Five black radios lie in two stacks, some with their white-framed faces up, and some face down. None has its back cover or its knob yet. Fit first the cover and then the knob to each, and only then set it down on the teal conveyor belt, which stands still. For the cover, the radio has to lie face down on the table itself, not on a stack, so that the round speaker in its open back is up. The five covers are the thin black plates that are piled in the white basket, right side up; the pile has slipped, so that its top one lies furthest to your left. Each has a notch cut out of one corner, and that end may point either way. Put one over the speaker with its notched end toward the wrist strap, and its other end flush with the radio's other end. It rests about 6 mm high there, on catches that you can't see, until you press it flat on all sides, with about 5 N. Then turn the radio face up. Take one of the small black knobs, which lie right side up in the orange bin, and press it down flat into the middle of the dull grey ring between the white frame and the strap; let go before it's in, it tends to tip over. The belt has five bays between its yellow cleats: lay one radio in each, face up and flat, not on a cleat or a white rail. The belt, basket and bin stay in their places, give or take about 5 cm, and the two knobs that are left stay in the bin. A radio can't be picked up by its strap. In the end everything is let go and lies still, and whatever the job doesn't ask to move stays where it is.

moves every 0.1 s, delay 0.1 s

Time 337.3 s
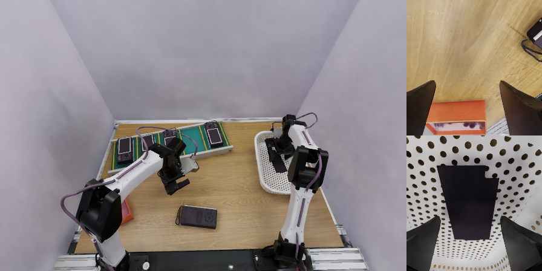C551 R596718385498599516599499515081 L457701339506600502544499410086

R501504503 L473483516501490496500
R501502504 L489484510501496496500
R501501503 L498486504501499496500
R501501504 L502488501500501497500
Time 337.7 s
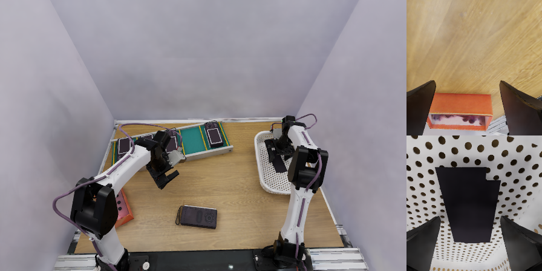C551 R596719385498599516599499515081 L448699344507600504555499416086

R501501503 L502489500500501497500
R501501503 L502489500500501497500
R501501503 L502489501500501497500
R501501502 L502490501
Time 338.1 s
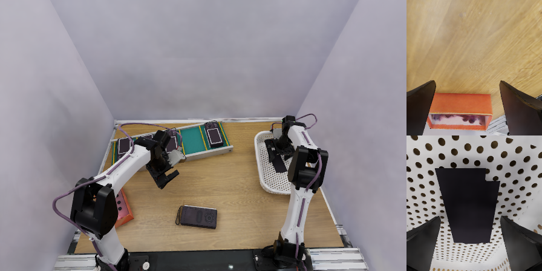C551 R596719385499598517599499515081 L448699344508600503554499416086

L501493500
L499496499
L498498499
L499498500
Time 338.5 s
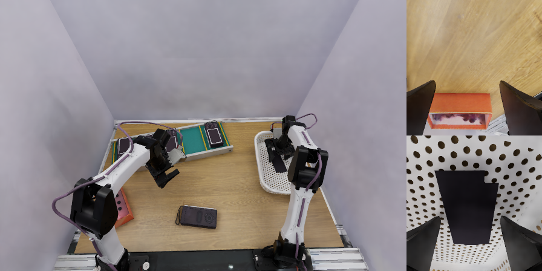C551 R596719386499598518599499515081 L449697344509600502553497415086

L499498501
L500498501
L500498501
L500498501
L500498501
L500498501
L500498501
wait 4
